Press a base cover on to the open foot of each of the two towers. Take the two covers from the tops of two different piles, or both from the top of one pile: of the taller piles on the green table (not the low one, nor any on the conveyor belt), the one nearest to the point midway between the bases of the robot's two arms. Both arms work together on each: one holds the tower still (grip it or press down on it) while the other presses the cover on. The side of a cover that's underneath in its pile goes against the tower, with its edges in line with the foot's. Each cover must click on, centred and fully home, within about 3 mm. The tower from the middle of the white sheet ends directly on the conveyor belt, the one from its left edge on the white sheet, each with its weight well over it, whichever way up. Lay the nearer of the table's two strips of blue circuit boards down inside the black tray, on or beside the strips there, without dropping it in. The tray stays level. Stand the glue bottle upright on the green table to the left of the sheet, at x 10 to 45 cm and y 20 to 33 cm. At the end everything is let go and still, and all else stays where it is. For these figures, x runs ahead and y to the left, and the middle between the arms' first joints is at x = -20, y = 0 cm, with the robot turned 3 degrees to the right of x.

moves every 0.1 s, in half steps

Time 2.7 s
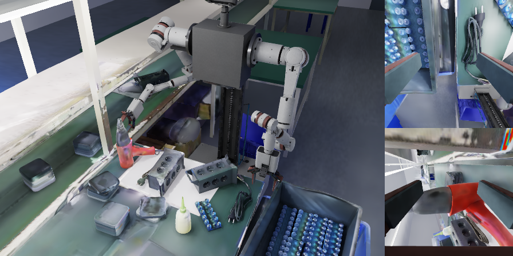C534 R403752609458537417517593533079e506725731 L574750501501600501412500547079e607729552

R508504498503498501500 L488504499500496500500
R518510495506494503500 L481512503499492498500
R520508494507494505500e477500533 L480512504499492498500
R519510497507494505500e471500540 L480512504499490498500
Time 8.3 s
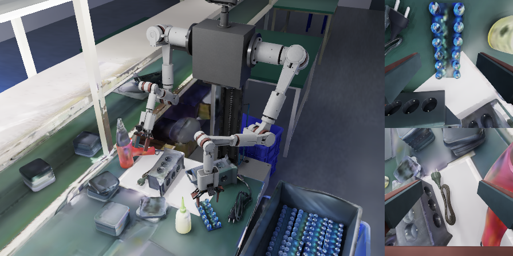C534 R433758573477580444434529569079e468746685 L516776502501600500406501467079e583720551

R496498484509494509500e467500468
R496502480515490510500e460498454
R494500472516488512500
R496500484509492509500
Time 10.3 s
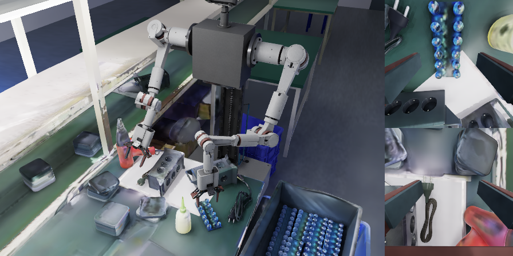C534 R427761551463590476412475541079e447733645 L516776502500600500406500467079e586719548

R487504489508494507500e478486480
R480506483515490510500
R479506482517490511500
R487504489511494508500
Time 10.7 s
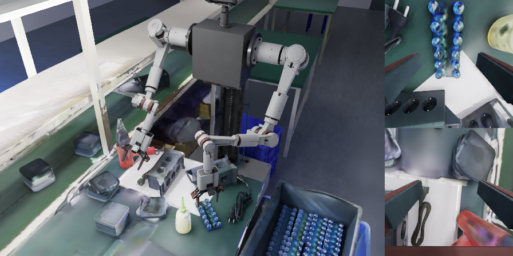C534 R424761548459589481412466533079e444729639 L516776502500600500406500467079e586719547

R485504490511494508500 Le507496492
R481508485515490510500 Le509496491
R479506482516490512500
R485506490511494508500
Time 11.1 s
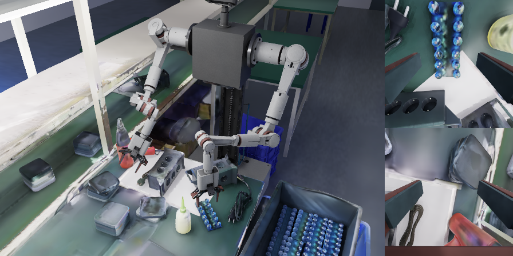C534 R421763545454588488412458523079e442725634 L516776502500600500406500467079e586718546

R484504491511494508500e483482482
R477506487515490510500e482476475
R474506485515490510500
R481506490513494507500
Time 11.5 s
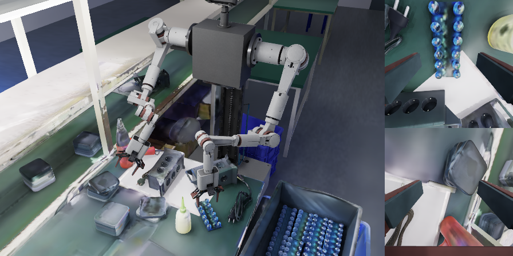C534 R417764542450586493414451512079e440720629 L516776502500600500406500467079e587718546

R483504493510494506500
R480506492509494509500
R480508492509494509500
R483506493510494506500
